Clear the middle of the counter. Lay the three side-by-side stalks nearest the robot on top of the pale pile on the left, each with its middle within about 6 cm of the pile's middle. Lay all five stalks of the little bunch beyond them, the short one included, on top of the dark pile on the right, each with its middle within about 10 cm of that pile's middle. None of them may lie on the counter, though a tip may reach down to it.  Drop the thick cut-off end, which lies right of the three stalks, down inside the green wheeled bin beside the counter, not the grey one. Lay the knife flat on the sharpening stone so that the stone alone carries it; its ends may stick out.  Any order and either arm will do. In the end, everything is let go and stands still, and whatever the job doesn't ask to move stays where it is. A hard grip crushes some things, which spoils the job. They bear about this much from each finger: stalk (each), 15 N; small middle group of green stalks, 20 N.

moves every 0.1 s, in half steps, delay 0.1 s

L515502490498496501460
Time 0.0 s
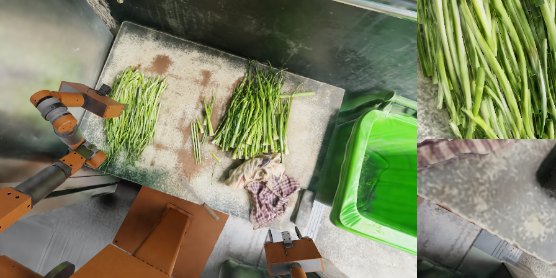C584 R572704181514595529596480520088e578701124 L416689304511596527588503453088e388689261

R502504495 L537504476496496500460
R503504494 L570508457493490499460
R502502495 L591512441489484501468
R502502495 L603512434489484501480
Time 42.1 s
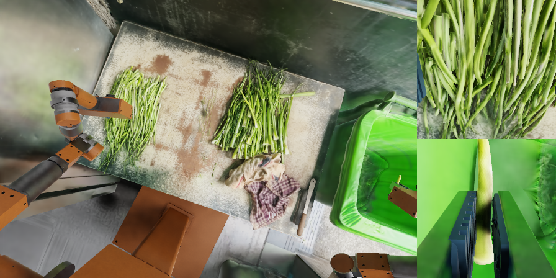C584 R655671226510594534597500474008e599655171 L421689290500600500600500490070e388682268

R523496497500504500540
R506500499500500500540
R500500500500500500530
R500500500500500500518
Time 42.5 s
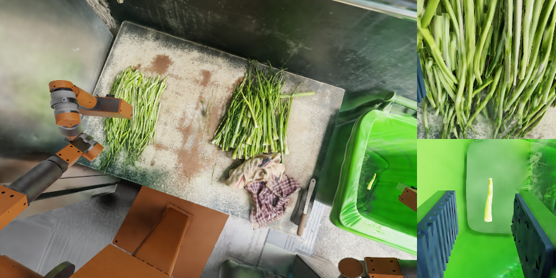C584 R660670225510593534596500471036e602652169 L421689290500600500600500490070e388682268

R500500500500500500506
hold
hold
hold
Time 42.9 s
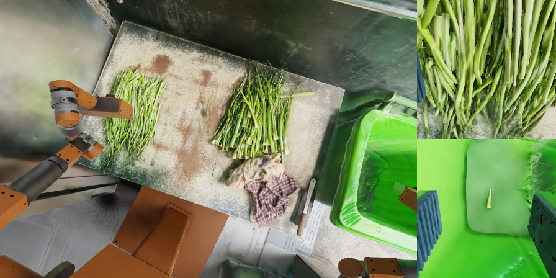C584 R660670225510593534596500471048e602652169 L421689290500600500600500490070e388682268

hold
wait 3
R492498489500500500523
R483498477500500500523
R470496459502500499514
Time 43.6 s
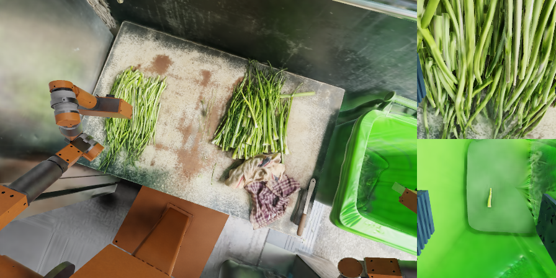C584 R659669223511594534596500471063e601653169 L421689290500600500600500490070e388682268

R457496444
R467498454
R479500468
R490500485
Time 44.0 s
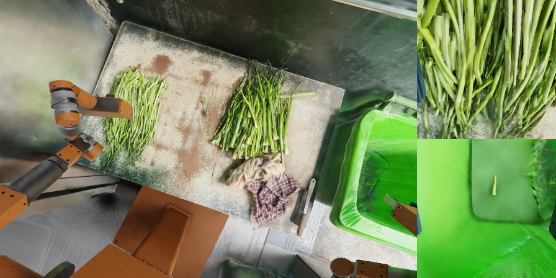C584 R652669214511593534596500471071e600659166 L421689290500600500600500490070e388682268

R498500496
hold
hold
hold
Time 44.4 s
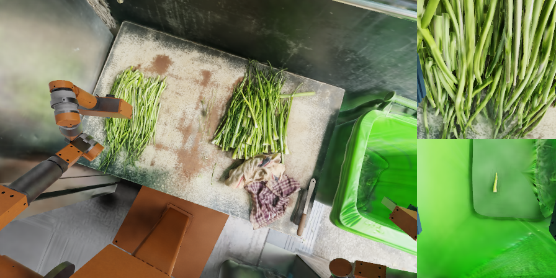C584 R651669213511593534596500470071e600660165 L421689290500600500600500490070e388682268

hold
hold
hold
hold
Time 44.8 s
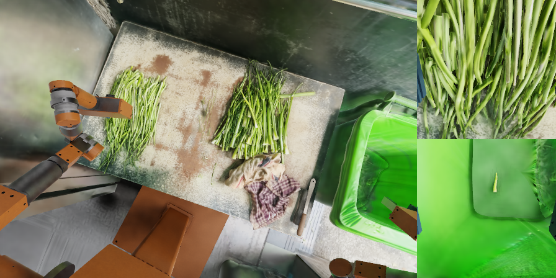C584 R651669213511593534596500470071e600660165 L421689290500600500600500490070e388682268

hold
hold
hold
hold
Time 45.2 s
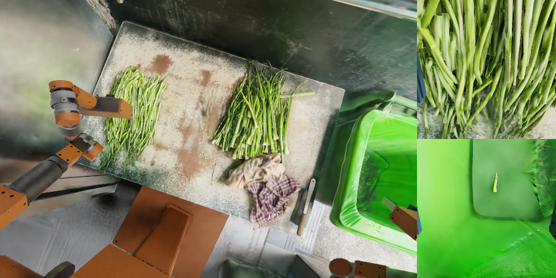C584 R651669213511593534596500470071e600660165 L421689290500600500600500490070e388682268

hold
hold
hold
hold
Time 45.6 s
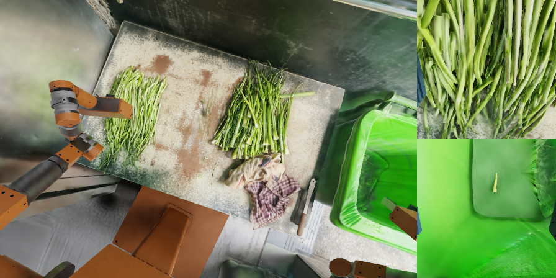C584 R651669213511593534596500470071e600660165 L421689290500600500600500490070e388682268

done
